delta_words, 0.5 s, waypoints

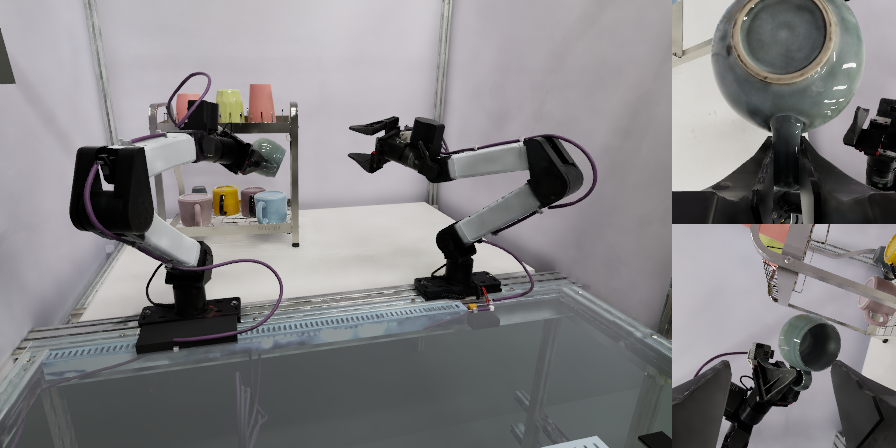R 49 138 1102, -73 -23 65, -1 95 32, 73. L -190 181 1041, 39 22 90, 50 -87 0, 15. Camera 469, 0 31 95, 100 0 0

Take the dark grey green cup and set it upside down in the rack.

R right 37 down 34 near 2 tipnear 5 ccw 2 tipright 5 open 18 L left 47 down 13 away 11 tipaway 10 cw 2 tipleft 27 close 15
